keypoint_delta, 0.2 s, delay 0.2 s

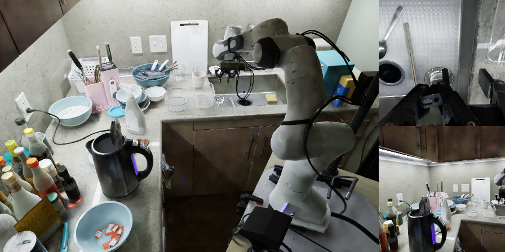R 209 712 1331, -6 98 17, -100 -5 -6, 44. Camera 984, 0 62 78, 100 0 0

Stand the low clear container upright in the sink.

R441490468508501492499502495
